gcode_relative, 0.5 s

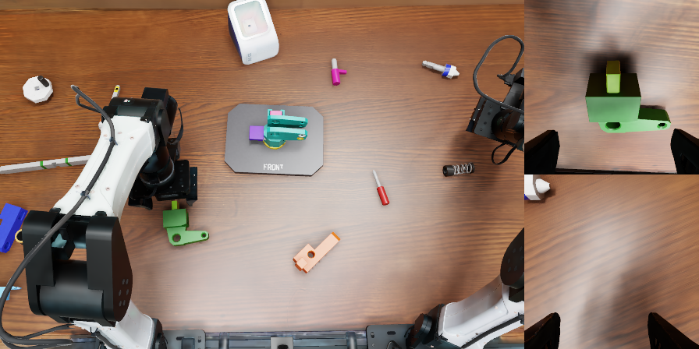R 418 -423 81, 46 -16 -88, -37 -93 -3, 56. L 265 213 82, -26 -1 -97, 7 -100 -1, 72. Camera 49 44 896, 31 -1 -95, -2 -100 0

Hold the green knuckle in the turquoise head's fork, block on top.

T1 G91 G1 X-31.7 Y-42.9 Z-11.0 A-0.8 B-0.9 C-2.2 S57.6
T2 G91 G1 X0.0 Y0.0 Z0.0 A0.0 B0.0 C0.0 S72.6
